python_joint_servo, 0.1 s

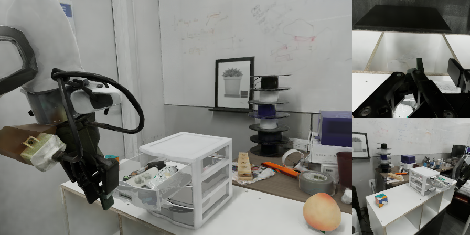R joints -6 -7 4 -160 8 167 -15, 437 -18 141, 22 2 -97, -9 100 0, 40. Camera 219 -393 357, 75 63 -18, 64 -77 -5
arm.servo_j([-0.107, -0.124, 0.075, -2.794, 0.137, 2.913, -0.258])
arm.gripper.move(0.040)

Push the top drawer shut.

arm.servo_j([-0.108, -0.130, 0.072, -2.784, 0.146, 2.922, -0.269])
